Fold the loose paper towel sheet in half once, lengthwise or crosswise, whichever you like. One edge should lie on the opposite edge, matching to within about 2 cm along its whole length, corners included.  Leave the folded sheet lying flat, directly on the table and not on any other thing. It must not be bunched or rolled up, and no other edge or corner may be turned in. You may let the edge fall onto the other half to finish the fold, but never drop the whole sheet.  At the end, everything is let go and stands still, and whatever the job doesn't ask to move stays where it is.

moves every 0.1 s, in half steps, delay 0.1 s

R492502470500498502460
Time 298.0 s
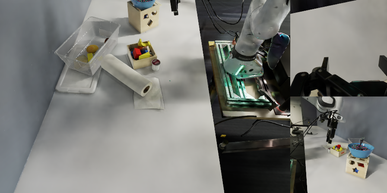C556 R544643488527596511482517403087e636543449

R486504442497498503460
R482504422497498505460
R479506407496498507460
R478506403496500509468
R482506406496500509477
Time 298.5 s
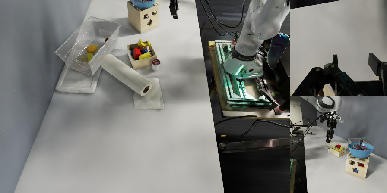C556 R540644476526596511485515402048e636543449

R482504406496500509486
R482504404495500511495
R484504406495500511500
R484504406495500511500
R482506404495500511500
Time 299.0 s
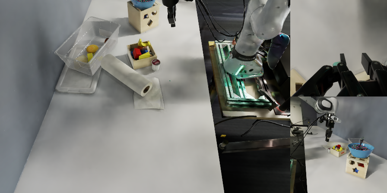C556 R536645459522597510487513402034e636543447

R482506406496502509500
R482508404496502509500
R480510404496502509500
R476512403496500509500
R474516402494500509500
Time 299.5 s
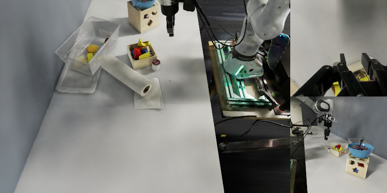C556 R533646442516598509489511401034e635543446

R472518402494500507500
R470518401494502507500
R475512429495502505500
R473512429495502505500
R470512424495502505500
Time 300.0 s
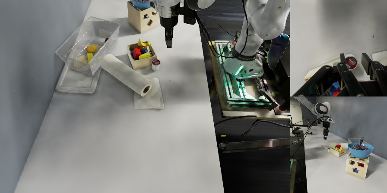C556 R529649426512599508491509401034e632543444

R467514409495502505500
R472510424495502503500
R470514422495502503500
R467516419493502505500
R465520408493502505500
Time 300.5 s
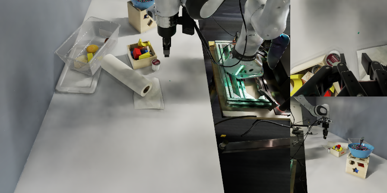C556 R525652413509599507493507401034e627544443

R472516424495502505500
R470518420495502503500
R467520417495502505500
R462524410495500505500
R468520430
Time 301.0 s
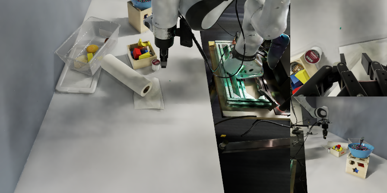C556 R521656399506600504494504400034e620545441

R468524430497500503500
R464530429497500505500
R462534422498500508500
R461544418498500508500
R461552418498498508500
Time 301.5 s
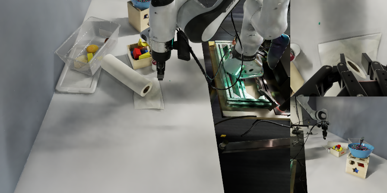C556 R518661385503600501495501400034e611548438

R461554424499498506500
R464562431
R466562439
R470558448501502504500
R473552457
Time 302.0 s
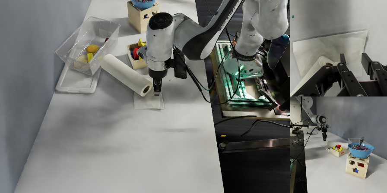C556 R514671374501600500497500400034e602551435

R477542466
R479534473
R480526477
R483518486
R482514488
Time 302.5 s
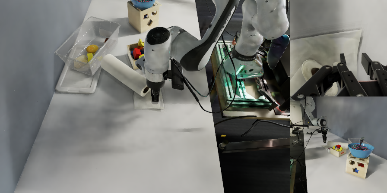C556 R512678369501600500497500400034e595555433

R484514490
R484514488
R484518488
R484518488
R486514491
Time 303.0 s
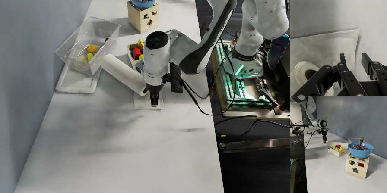C556 R512681367501600500497500400034e593557432

R487510495
R486504497
R486502499
R486500499
R487500501
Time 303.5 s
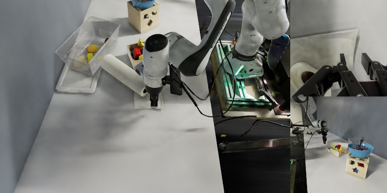C556 R511682366501600500497500400034e591558432

R490502500
R494502501
R496502499
hold
hold
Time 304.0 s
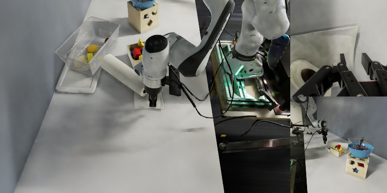C556 R510683366500600500496500400034e591558431

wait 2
R498502500500498500500
R495506497500496500500
R493508494
R493514494
R495516497
R496518499
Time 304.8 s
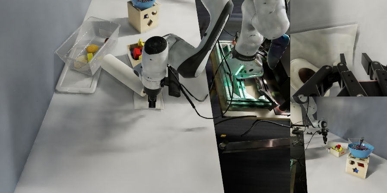C556 R509684365499600501497501400034e590559431

R498518500
R498518500
R500516498
R500500500
R500500500
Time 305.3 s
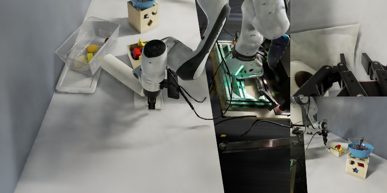C556 R509687365500600500497500400034e588560430

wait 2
R502496502
R502492502
R502492502500500500465
R502492502500500500465
R503494503500500500467
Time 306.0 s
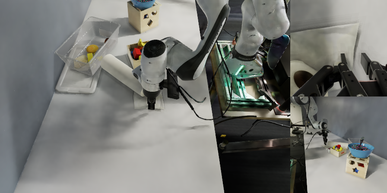C556 R508687365499600500497500400023e588561430

R503494503500500500477
R503494503500500500486
R503494503500500500495
R503494503
R503494503
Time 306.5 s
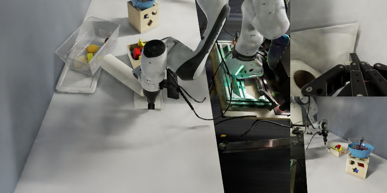C556 R508687365499600500497500400000e588560430

R503496503
R505498503
R505500503
R505500503
R505500503
R505500503
R503500503
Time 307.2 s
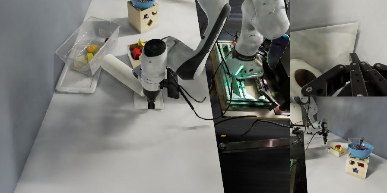C556 R508686365499600500497500400000e589560430

hold
hold
hold
hold
R502500498500500498535
R502500498500500498535
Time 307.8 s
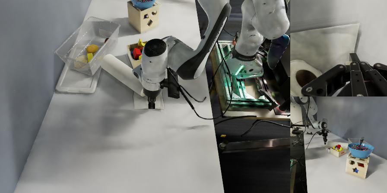C556 R509686366499600500497500400001e589560430

R502500498500500498532
R502500498500500498524
R502500498500500498515
R500500498500500498507
hold
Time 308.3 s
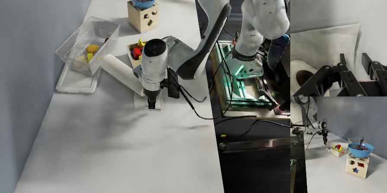C556 R509686366499600501497501400035e589560430

hold
hold
R497498497
R497500497
hold
hold
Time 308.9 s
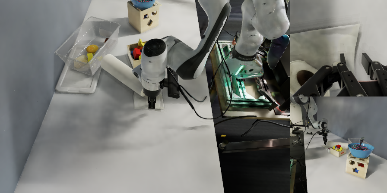C556 R509686366500600501497501400035e589560430

R501506496
R501512494
R501518496
R501522496
R500526498
R498528498
R497528497
R495528497
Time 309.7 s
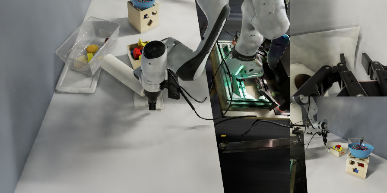C556 R510688366501600501497501400035e588561430

R493528496
R491528496
R489530495
R487530495
R500500500500500500500
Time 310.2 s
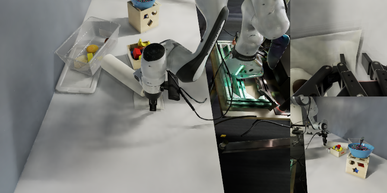C556 R511690366503600501497502400035e587561430

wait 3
R500498500
R500496500
R500496500500500500465
R500496500500500500465
R502496500500500500467
R502498500500500500477
R503498503500500500486
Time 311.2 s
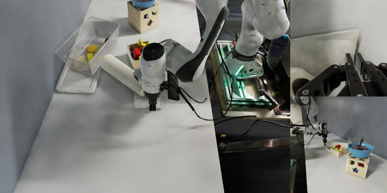C556 R511689365503600501497501400011e587561430

R502498502500500500491
R502498502500500500491
R502498502500500500491
hold
hold
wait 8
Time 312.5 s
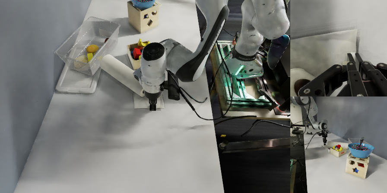C556 R511689366503600502497502400008e587561430

hold
hold
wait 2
R517500489499498504491
R533498481496496507491
R552496468496498507491
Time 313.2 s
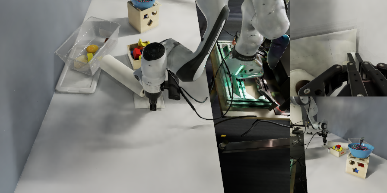C556 R512689365503600502498502400008e589560430

R563492463496498507491
R574490459499502506491
R579490456499504506491
R584492453499506506491
R585494449497506505491
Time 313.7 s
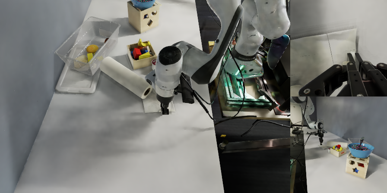C556 R524688360502600502501502400008e593557429

R577494437497508505491
R569494427497510505491
R544494438497510505491
R527476434493512505491
R511460431490512506491
